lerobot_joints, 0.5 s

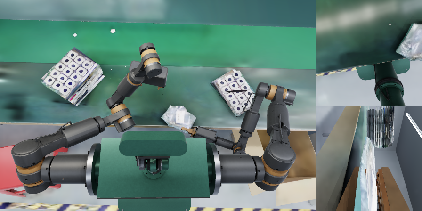R joints -32 68 94 115 83 93 35, 212 -148 20, 34 94 0, 1 0 100, 6. L joints -137 -138 134 -87 -15 148 -61, 357 19 228, 0 -1 -100, -22 -97 1, 72. Camera -45 -5 1122, 33 -1 -94, 0 -100 1
{"right_j1.pos": -31.6, "right_j2.pos": 68.1, "right_j3.pos": 94.1, "right_j4.pos": 115.3, "right_j5.pos": 83.2, "right_j6.pos": 93.4, "right_j7.pos": 35.3, "right_grip.pos": 8, "left_j1.pos": -136.7, "left_j2.pos": -138.2, "left_j3.pos": 133.8, "left_j4.pos": -86.7, "left_j5.pos": -15.1, "left_j6.pos": 147.9, "left_j7.pos": -60.8, "left_grip.pos": 100}

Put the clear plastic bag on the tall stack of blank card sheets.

{"right_j1.pos": -9.2, "right_j2.pos": 64.5, "right_j3.pos": 89.4, "right_j4.pos": 127.8, "right_j5.pos": 81.0, "right_j6.pos": 87.1, "right_j7.pos": 43.4, "right_grip.pos": 0, "left_j1.pos": -136.7, "left_j2.pos": -138.2, "left_j3.pos": 133.8, "left_j4.pos": -86.7, "left_j5.pos": -15.1, "left_j6.pos": 147.9, "left_j7.pos": -60.8, "left_grip.pos": 100}
